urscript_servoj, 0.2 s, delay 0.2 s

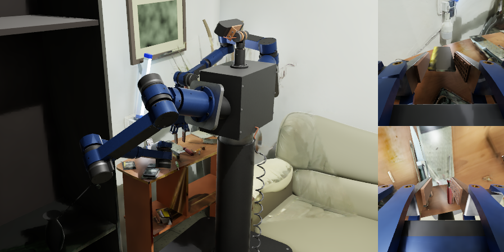R joints -1 61 -100 -89 -72 -68, 360 -153 63, -1 0 -100, -45 -89 0, 34. L joints 50 66 -105 34 60 -105, 412 49 55, 75 -48 -46, -53 -85 2, 44. Camera -809 1382 844, 55 -76 -34, -81 -59 0
servoj([-0.0153, 1.0619, -1.7465, -1.5540, -1.2622, -1.1928]) # right
rq_move(138) # right
servoj([0.8655, 1.1474, -1.8384, 0.5856, 1.0461, -1.8257]) # left
rq_move(106) # left

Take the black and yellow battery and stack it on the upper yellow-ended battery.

servoj([-0.0534, 0.9694, -1.8784, -1.6023, -1.2509, -1.1505]) # right
rq_move(135) # right
servoj([0.9006, 0.8206, -1.9065, 0.7531, 0.8116, -2.0061]) # left
rq_move(255) # left
